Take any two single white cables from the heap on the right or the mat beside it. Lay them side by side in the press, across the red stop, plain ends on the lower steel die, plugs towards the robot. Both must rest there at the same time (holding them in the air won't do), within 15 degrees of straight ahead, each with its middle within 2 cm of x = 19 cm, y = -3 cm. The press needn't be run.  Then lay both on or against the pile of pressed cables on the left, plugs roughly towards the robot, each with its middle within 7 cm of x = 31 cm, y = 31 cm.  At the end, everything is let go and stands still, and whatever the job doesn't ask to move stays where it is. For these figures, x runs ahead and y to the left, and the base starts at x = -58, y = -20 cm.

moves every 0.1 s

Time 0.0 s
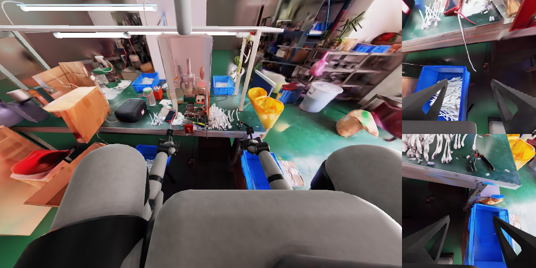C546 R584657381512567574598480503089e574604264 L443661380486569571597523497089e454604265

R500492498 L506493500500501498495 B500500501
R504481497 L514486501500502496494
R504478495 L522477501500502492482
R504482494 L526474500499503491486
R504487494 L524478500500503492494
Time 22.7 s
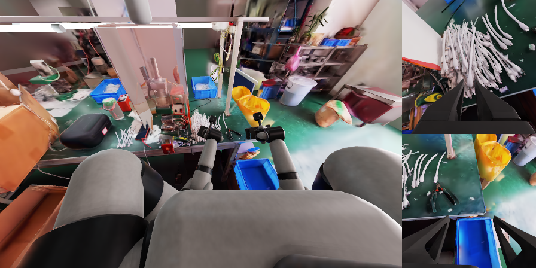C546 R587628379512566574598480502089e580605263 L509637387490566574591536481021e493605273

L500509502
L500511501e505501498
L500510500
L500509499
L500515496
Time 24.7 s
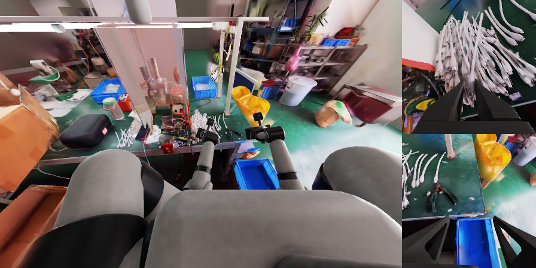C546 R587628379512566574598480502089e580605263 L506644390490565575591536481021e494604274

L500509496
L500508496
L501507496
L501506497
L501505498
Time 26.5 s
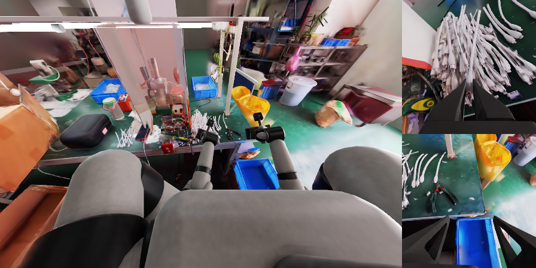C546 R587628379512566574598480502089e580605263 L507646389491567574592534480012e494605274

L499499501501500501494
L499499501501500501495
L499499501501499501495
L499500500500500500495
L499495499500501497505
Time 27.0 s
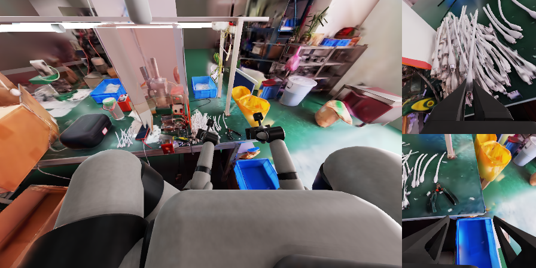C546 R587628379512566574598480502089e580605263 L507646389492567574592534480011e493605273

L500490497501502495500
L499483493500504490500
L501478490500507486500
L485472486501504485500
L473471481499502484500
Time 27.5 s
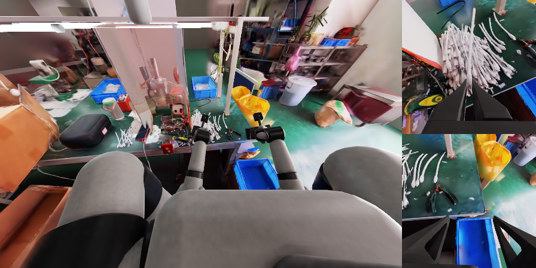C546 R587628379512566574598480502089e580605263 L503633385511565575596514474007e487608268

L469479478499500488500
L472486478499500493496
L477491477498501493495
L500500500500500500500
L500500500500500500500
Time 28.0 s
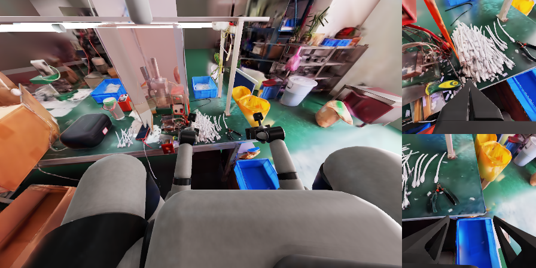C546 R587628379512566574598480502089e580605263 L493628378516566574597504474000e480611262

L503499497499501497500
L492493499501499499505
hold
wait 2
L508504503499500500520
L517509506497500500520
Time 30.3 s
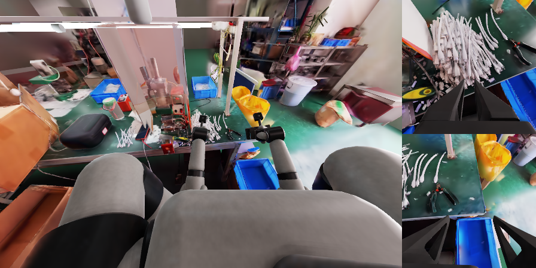C546 R587628379512566574598480502089e580605263 L507636382517571568597499476019e491608268

L500498502
hold
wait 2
L501502503
L502504505
L501504505
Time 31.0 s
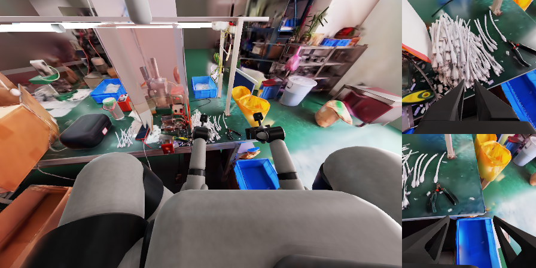C546 R587628379512566574598480502089e580605263 L508636383517571569597500475019e492607269

L500504505499499501500
L498505506
L498504505
L498505505
L499506506
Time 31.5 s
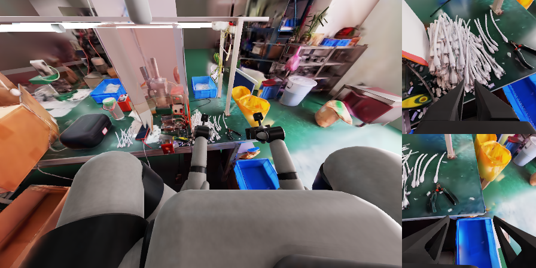C546 R587628379512566574598480502089e580605263 L509637386516571568597501476019e493606272

L498506505
L498506504
L498507504500498500500
L499507503
L498508501
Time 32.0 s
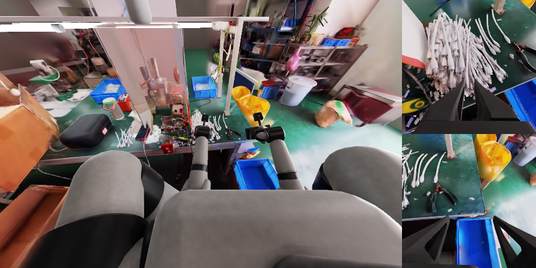C546 R587628379512566574598480502089e580605263 L510639388516571569597501477019e494605273

L497510501
L497510500
L499510500
L498510501
L498510499
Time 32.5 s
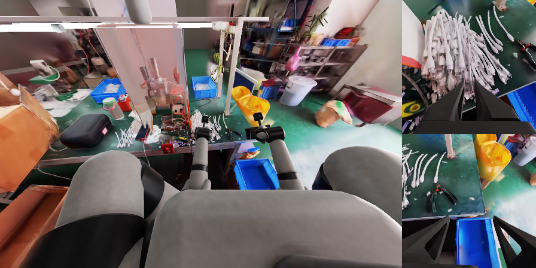C546 R587628379512566574598480502089e580605263 L510643389515571569597502477019e494605273

L497506499
L498504499
L498504499
L498504499
L498504499
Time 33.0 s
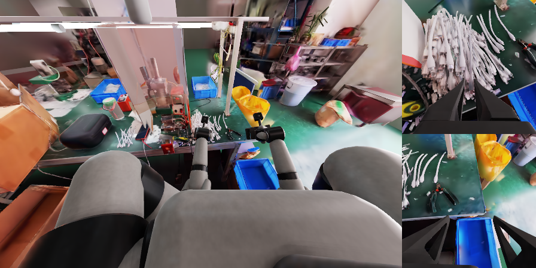C546 R587628379512566574598480502089e580605263 L509643389515571569597502477019e494605273

L500504499
L500503499
hold
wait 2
L500501500500500500495
L500501500500500500495
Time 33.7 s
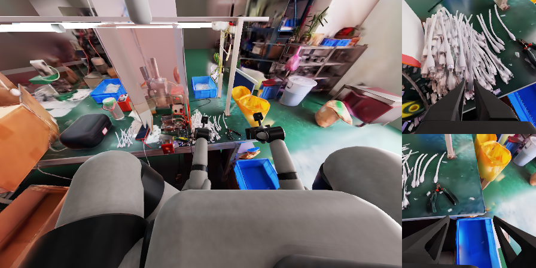C546 R587628379512566574598480502089e580605263 L509643389515571569597501477016e494605273

L500501500500500500492
L500501500500500500493
L500501500500500500494
L500500500500500500495
L500501500500500500495
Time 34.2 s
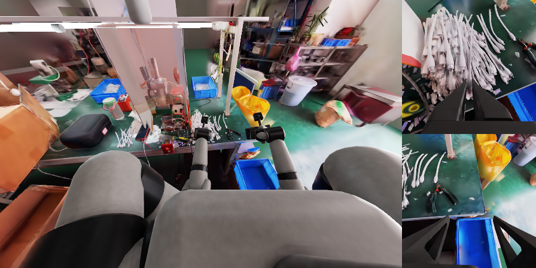C546 R587628379512566574598480502089e580605263 L509643389515571569597501477011e494605273

L500501500500500500495
L500501500500500500505
hold
hold
hold
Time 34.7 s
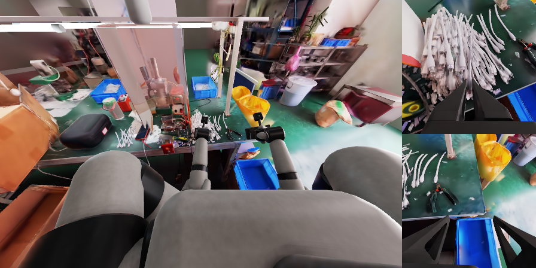C546 R587628379512566574598480502089e580605263 L509643389515571569597501477011e494605273

L500494498500500499500
L499486497501501499500
L495477493503502499500
L494474488503503498500
L484481484501503499500
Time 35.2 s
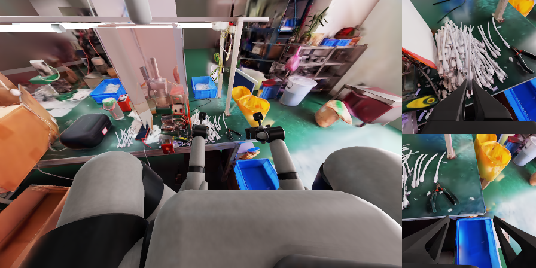C546 R587628379512566574598480502089e580605263 L505633387516568572597501477011e491607271

L478487482501503499500
L479492484
L479495480500503500500
L477495476
L477496478
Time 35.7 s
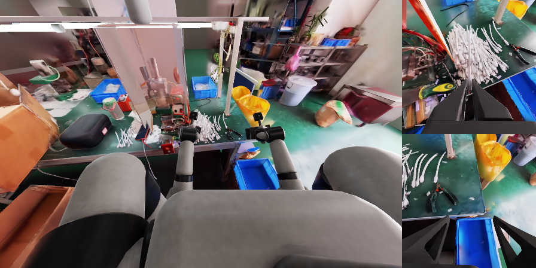C546 R587628379512566574598480502089e580605263 L493626378519566573597501474011e481610263

L481499476499502499500
L481498472
L482501473
L484502472
L483500469
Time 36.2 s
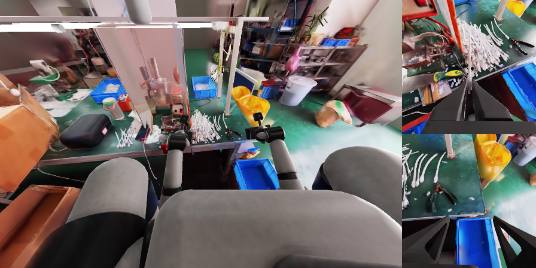C546 R587628379512566574598480502089e580605263 L483623366520565573596500474011e473612254

L483501472
L482505478
L489500484
R501498498 L486495482499499500500e430468482
R499498500 L486492482
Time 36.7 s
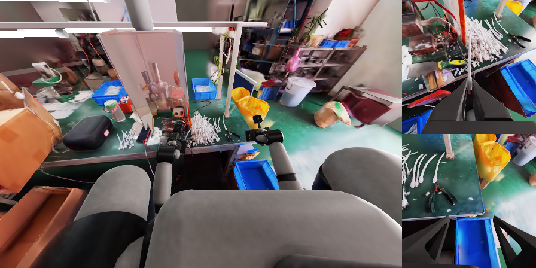C546 R586630377512566574598480502089e578603260 L474627355522565573596497474011e463610240

R499502500 L463496480499495503500e411469486
R499504500 L459494483499494503500e433472487
R499504500 L465498486499495503500e460479488
R499504500 L485502492
L491504492498499501500
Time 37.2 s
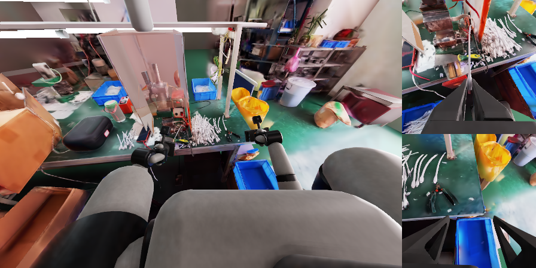C546 R585631377512566574598480502089e578603260 L459626350514566574598499482011e439602235

L488501494499498500500
L485500495500497501500
L491501495
L492501496499499500500
L497500497
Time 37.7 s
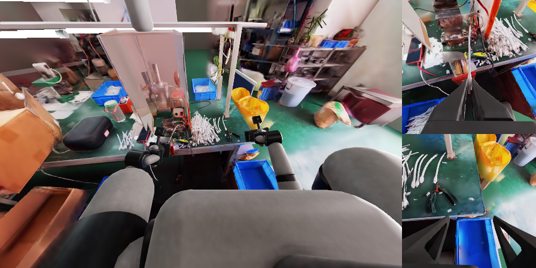C546 R585631377512566574598480502089e578604260 L453626349511566575599500486011e438601233

L498501497500500500500
L496501497
L494501496499499500500
L495500497
L498501497
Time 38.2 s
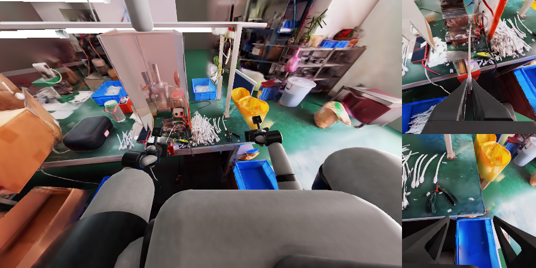C546 R585631377512566574598480502089e578604260 L449625348509565575599501488011e437600232

L501502497
L503501498
L503501498
L503501498
L503501498
L502500499
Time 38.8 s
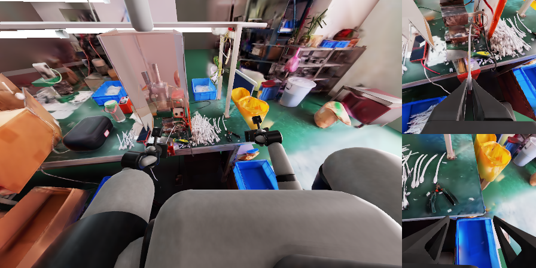C546 R585631377512566574598480502089e578604260 L450626348509566575599500488011e438601232

hold
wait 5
L500501502498495503500
L499504504496490505500
L497502509499487508500
L493500511503486511500e530514512
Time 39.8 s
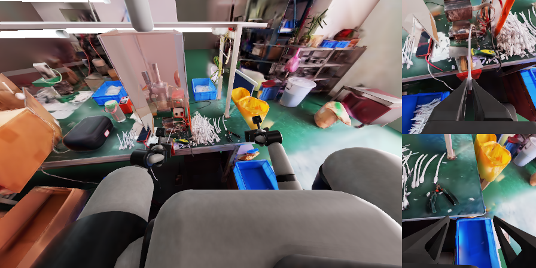C546 R585631377512566574598480502089e578604260 L450628348495568573600508499011e443603235

L495504506502489510500e530513506
L496505504501491506500
L496505503500493505500
L497504504500496503500
L498503504
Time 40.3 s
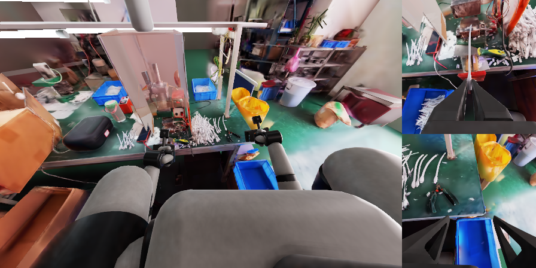C546 R585631377512566574598480502089e578604260 L450631349482567572598517509011e452608237

L497504503e514504501
L498501503e514504501
L502500502
L502501500
L502501500
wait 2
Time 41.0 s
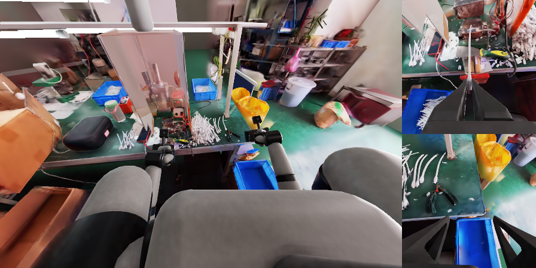C546 R585631377512566574598480502089e578604260 L448631351480566572598518510011e455609237

L501500500500500500514
L501500500500500500513
L501500500500500500509
hold
hold
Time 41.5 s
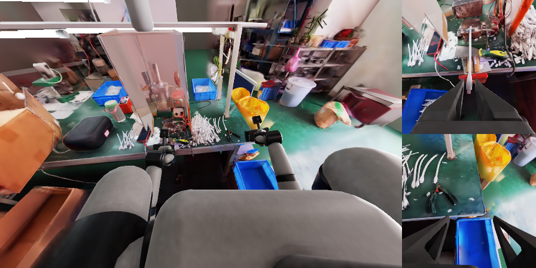C546 R585631377512566574598480502089e578604260 L449632351481566572598518510023e455609237

hold
hold
hold
hold
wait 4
L500495499500500497500
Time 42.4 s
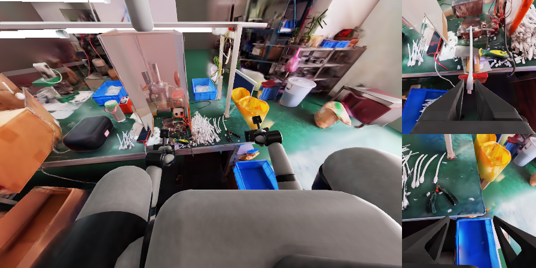C546 R585631377512566574598480502089e578604260 L449632350481567572598517510023e455609237

L500491498500500494500
L503484499501500489500
L507477501503500485500e502500504
L520484506502502490500e504500508
L527492510501503499500
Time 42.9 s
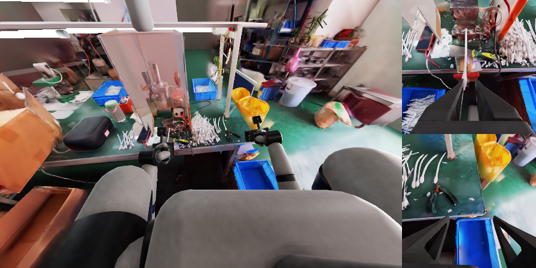C546 R585631377512566574598480502089e578604260 L455628350494569572600501508023e458609239

L534495514501504500500
L517494510
L517495511501501501500e517502511
L525496514501502501500e522502514
L538498516500505498500
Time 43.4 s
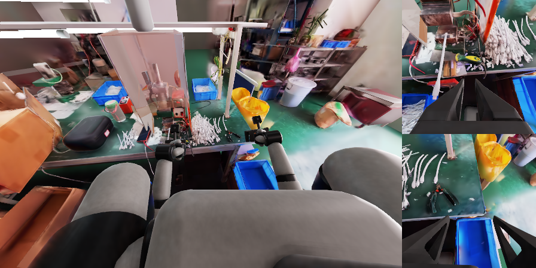C546 R585631377512566574598480502089e578604260 L470628355497569573600501503023e465611244

L520496512
L516497514501501501500
L521499519500501503500e520499517
L530500523500503502500e525498521
L520495517
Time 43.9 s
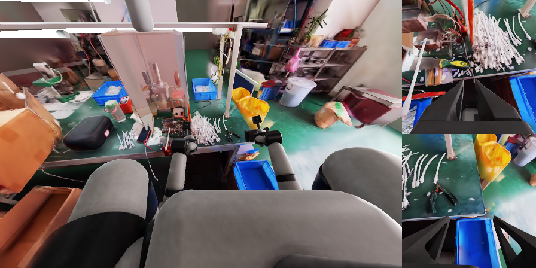C546 R585631377512566574598480502089e578604260 L482630362498570572600504499023e473610252

L517498518501501500500
L520501524501501502500
L525501529501502503500
L513495521e521494516
L511496522502500502500e525493515
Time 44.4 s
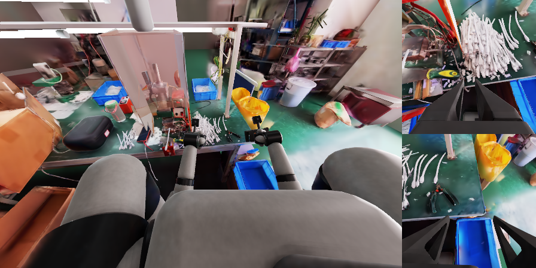C546 R585631377512566574598480502089e578604260 L490632372496570572600509497023e480608261

L520502526500501501500
L526508528499502502500
L514496523
L510493521502500502500e520490515
L509498520e522489514
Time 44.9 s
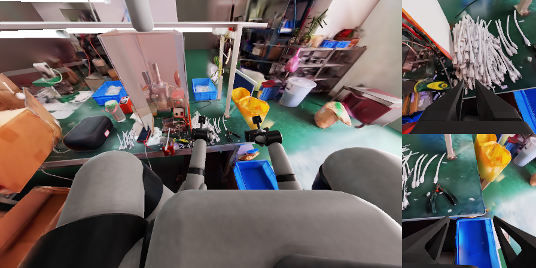C546 R585631377512566574598480502089e578604260 L499636382495570571599512495023e488604269

L516501519500501499500
L508499517501500501500
L504497515
L501495511e512492507
L499496509e513493505
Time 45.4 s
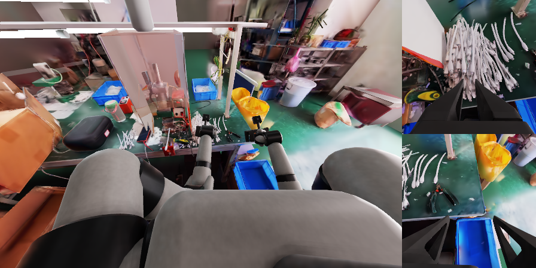C546 R585631377512566574598480502089e578604260 L503636389494570571599515495023e494600274

L504498508500500499500
L504503505
L501501507
L502495510501500501500
L501495509
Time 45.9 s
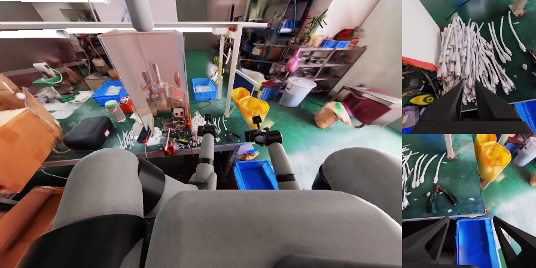C546 R585631377512566574598480502089e578604260 L507639390495571570599514493023e497598276

L498496506
L496496504e505497501
L496496503e504497500
L499497502
hold
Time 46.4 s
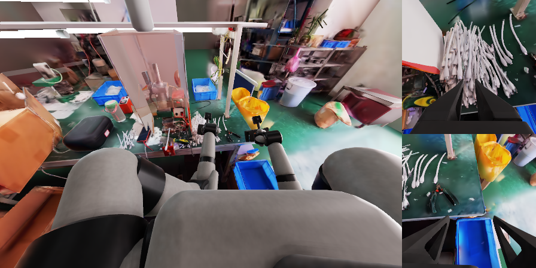C546 R585631377512566574598480502089e578604260 L506637392493570571599516494023e498597277

hold
hold
hold
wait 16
L500500503
L500501506501500501500
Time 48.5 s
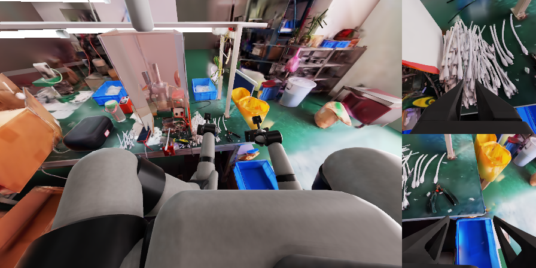C546 R585631377512566574598480502089e578604260 L506639392493571571599515494023e498597278

L500502507
L501497509501501502500
L500495510
L500496509
L499499508501500502500
